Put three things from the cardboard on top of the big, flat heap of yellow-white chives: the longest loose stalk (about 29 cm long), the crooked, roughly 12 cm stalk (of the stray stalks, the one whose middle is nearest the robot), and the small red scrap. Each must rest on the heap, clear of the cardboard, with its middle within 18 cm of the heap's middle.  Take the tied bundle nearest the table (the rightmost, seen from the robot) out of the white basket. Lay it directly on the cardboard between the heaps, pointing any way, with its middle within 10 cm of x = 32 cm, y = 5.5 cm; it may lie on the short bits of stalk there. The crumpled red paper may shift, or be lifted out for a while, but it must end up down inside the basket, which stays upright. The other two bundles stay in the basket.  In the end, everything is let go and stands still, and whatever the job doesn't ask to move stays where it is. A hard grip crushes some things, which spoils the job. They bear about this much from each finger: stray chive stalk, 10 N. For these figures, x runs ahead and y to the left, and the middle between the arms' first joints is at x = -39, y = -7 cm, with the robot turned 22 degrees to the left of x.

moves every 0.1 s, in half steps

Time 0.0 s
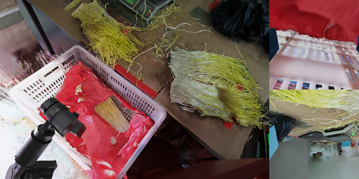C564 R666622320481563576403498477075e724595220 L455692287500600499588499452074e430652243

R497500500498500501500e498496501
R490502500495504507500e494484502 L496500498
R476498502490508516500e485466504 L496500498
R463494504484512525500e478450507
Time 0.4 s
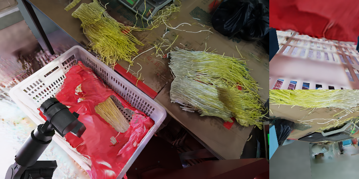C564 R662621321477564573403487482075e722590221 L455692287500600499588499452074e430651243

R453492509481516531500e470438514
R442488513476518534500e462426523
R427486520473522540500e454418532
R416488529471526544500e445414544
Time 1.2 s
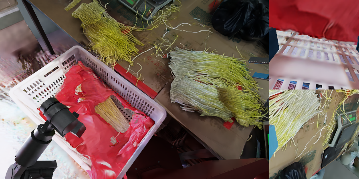C564 R623613335456570557437431537074e698559242 L455692287500600499588499452074e430651243

R378520556459536545500e418452599
R378532556460536542500e417466602
R382542551458534541500e419480600
R387550544459532538500e424494597
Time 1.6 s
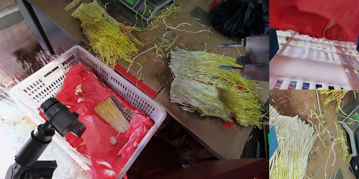C564 R596618347446569548478433571074e680552263 L455692287500600499588499452074e430651243

R396556540461532534500e427504591
R410556531464530529500e436512580
R423556523467524523500e444516568
R438550516472520520500e454518555
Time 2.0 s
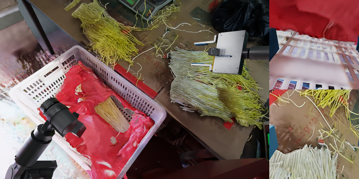C564 R579626354441568543506450586074e668554278 L455692287500600499588499452074e430651243

R458540508478516515500e467514539
R478526505488508507500e482510522
R494514499e493504511
R502510496
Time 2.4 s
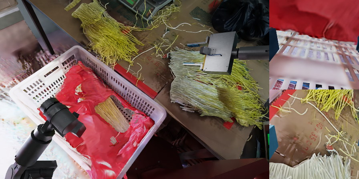C564 R572630356439567542516459590074e664555283 L455692287500600499588499452074e430651243

R503508498
R503508498
R503508498
R503508498
R502504499
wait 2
R497506505e494502505
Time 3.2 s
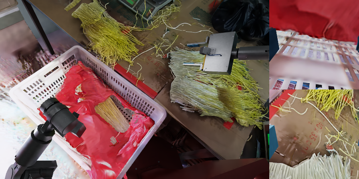C564 R572630356439567542516459590074e664556283 L455692287500600499588499452074e430651243

R486516521497504500500e481510521
R472530538494508502500e466522540
R457548552492510503500e452536556
R443564561489514506500e441550567
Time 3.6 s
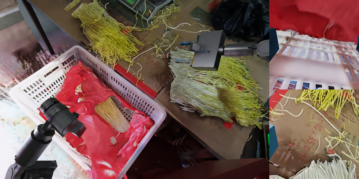C564 R565639366440568542524465591074e655562293 L455692287500600499588499452074e430651243

R433578561486514508500e435566572
R425592557483514511500e432580572
R421602548483516514500e430592566
R419608534483518514500e432598556
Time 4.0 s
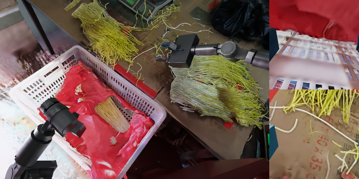C564 R549658378439568542538478590074e641579308 L455692287500600499588499452074e430651243

R422608524481518515500e437602546
R426602513481514515500e442602533
R437592504483514514500e452592523
R449578497486514511500e462578513
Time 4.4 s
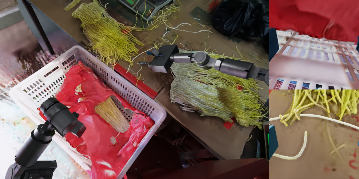C564 R535679381437566541550495586074e630599315 L455692287500600499588499452074e430651243

R463560496489510509500e472558507
R479534496494504505500e484534502
R493512498e496512501
hold
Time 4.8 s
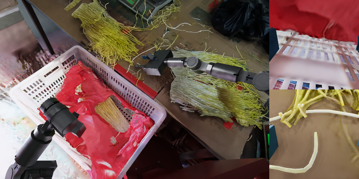C564 R531685381436566540553500585074e626606315 L455692287500600499588499452074e430651243

hold
hold
hold
R497500500500502500460
R496502501500502500460
